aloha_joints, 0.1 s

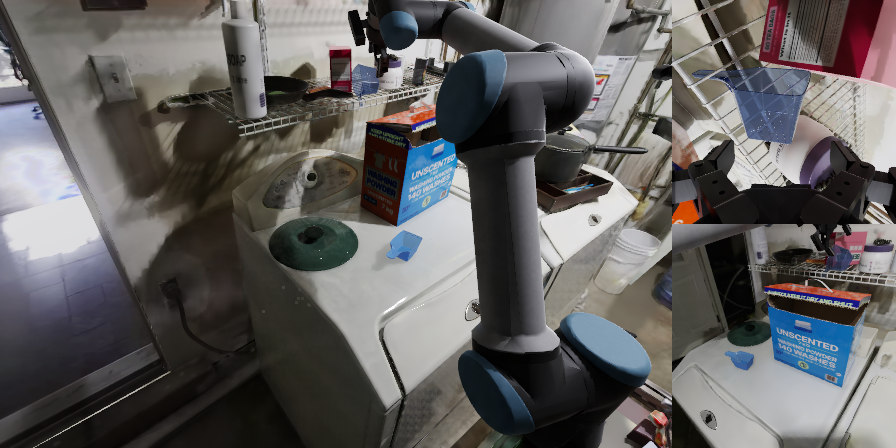R joints -201 -59 47 -119 -102 -93, 811 -230 406, 51 -42 -75, 73 -24 64, 85. Camera -3 519 560, 66 -50 -56, -59 -81 2
[-3.515, -1.021, 0.826, -2.075, -1.783, -1.615, 1.00]

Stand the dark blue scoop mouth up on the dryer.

[-3.521, -1.007, 0.813, -2.063, -1.786, -1.650, 1.00]
